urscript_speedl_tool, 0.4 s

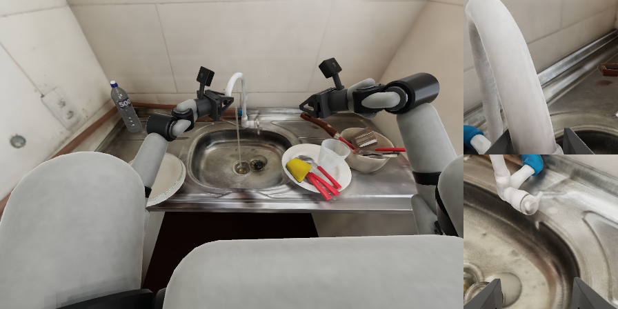R 237 296 505, -46 53 71, 84 0 55, 37. L -13 296 550, 75 10 65, 66 -1 -75, 24. Base. Camera 523, 0 72 70, 100 1 0

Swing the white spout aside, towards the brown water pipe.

speedl(in_tool([0.000, 0.000, 0.000, 0.00, 0.00, 0.00]), a=5) # right
rq_move(146) # right
speedl(in_tool([-0.007, -0.089, -0.023, 0.01, 0.00, 0.00]), a=5) # left
rq_move(195) # left
set_base([0.000, 0.000, 0.000])
